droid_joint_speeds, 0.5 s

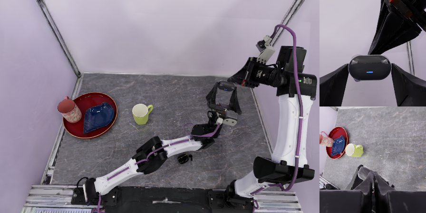R joints -9 95 123 -68 -39 9, 376 -248 406, 69 53 -49, 27 -82 -51, 0. L joints -66 156 134 82 -27 49, 356 -232 373, 60 -22 77, -20 -97 -12, 68. Camera -101 24 939, 54 0 -84, 2 -100 1

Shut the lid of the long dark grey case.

[-0.19, -0.19, -0.12, 0.05, -0.02, -0.13, 1.00, 0.09, -0.06, -0.07, -0.14, 0.02, -0.08, 0.46]
